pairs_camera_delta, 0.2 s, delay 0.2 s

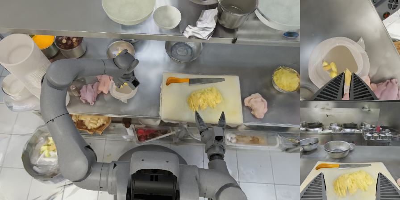R 290 66 1143, 6 -73 68, 100 4 -3, 119. L -171 -86 1336, -22 25 94, -65 68 -34, 14. Camera 1294, 0 -38 -93

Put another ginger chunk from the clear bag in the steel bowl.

L: position x=-6 y=-105 z=+17 rotation rx=+16.5 ry=+8.1 rz=+0.0 grip=-4
